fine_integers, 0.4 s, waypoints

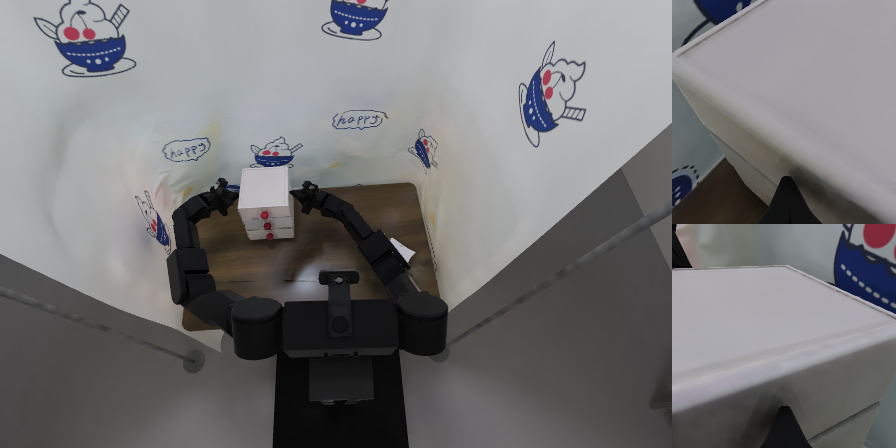R 562 163 223, 45 88 -13, 89 -46 1, 0. L 556 369 226, 59 -64 -50, -75 -67 -3, 0. Camera -187 12 1384, 47 -1 -88, -3 -100 0
56249,16287,22270,-16678,-10320,-14682,0,55568,36913,22607,22052,-10132,13023,0

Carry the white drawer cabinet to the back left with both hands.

55331,18934,22371,-15949,-10645,-14608,0,56095,33397,21851,21095,-10302,13323,0
